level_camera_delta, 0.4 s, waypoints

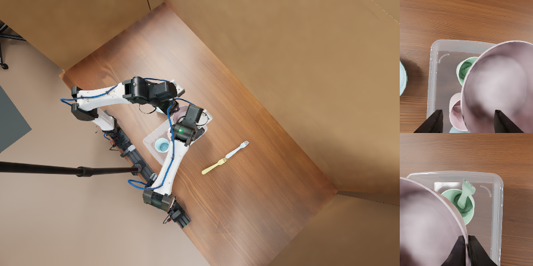R -28 932 242, 12 93 35, 64 20 -74, 4. L -117 891 319, 41 91 10, 69 -24 -69, 39. Camera 1168, 0 98 22, 100 0 0

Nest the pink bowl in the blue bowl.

R500500500500500500496 L506532503500499504501
